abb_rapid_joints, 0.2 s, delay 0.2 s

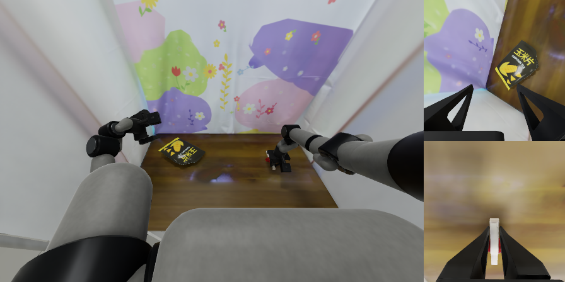R joints -39 20 -32 -39 -134 -68 3, 491 -293 24, -8 1 -100, 1 100 1, 19. L joints 15 28 34 -130 -24 1 -81, 525 316 264, 64 -37 -67, -77 -27 -58, 86. Torso joints 674. Base. Camera 67 61 664, 69 -1 -72, 0 -100 1
T_ROB_R: MoveAbsJ [-39.4,19.7,-32.3,-38.6,-134.3,-68.1,2.7], vmax, fine, tool0;
T_ROB_R: g_MoveTo 19.0;
T_ROB_L: MoveAbsJ [14.9,27.5,34.2,-130.4,-24.1,1.2,-80.7], vmax, fine, tool0;
T_ROB_L: g_MoveTo 85.9;
Set_torso [673.7];
Set_base [0.0,0.0,0.0];

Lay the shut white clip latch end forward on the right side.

T_ROB_R: MoveAbsJ [-40.2,21.4,-35.9,-39.4,-128.2,-68.1,0.3], vmax, fine, tool0;
T_ROB_R: g_MoveTo 44.9;
T_ROB_L: g_MoveTo 88.2;
